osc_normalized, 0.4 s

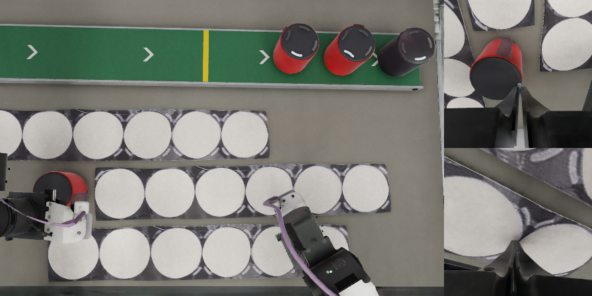R 166 -215 16, 14 5 -99, 45 -89 2, 0. L 254 289 144, -1 -32 -95, -100 2 0, 5. Camera 303 -12 878, 10 -3 -99, 1 -100 3

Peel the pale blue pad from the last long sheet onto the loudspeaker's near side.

[0.000, 0.000, 0.000, 0.000, 0.000, 0.000, 1.00, 0.009, 0.016, -0.059, 0.001, -0.001, 0.038, 1.00]
